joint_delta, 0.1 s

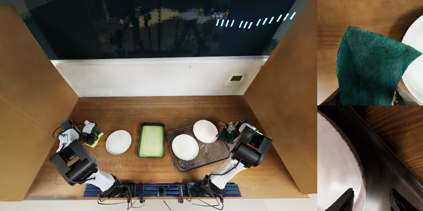R joints -40 113 71 -46 -22 -4, 314 -424 35, 26 27 -93, -50 -78 -37, 36. L joints 44 96 66 -45 19 52, 288 455 106, 39 -7 -92, -16 -99 1, 44. Camera -62 3 879, 63 1 -78, 0 -100 -2

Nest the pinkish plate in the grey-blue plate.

R510499490512499512501 L500500500500500500456
